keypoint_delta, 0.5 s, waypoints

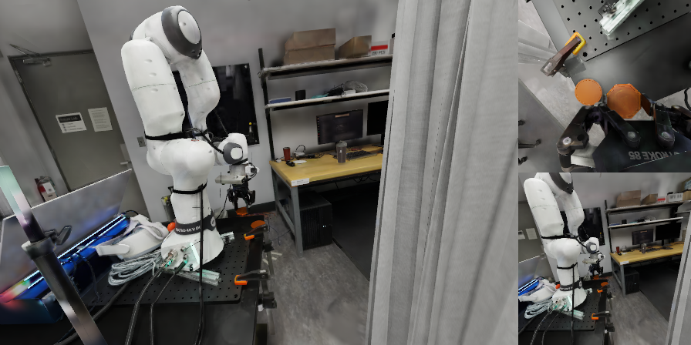R -133 400 783, -8 99 -13, -88 0 47, 63. Camera 468, -4 28 96, 99 13 0

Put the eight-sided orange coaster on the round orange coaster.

R525509486463500518535500480
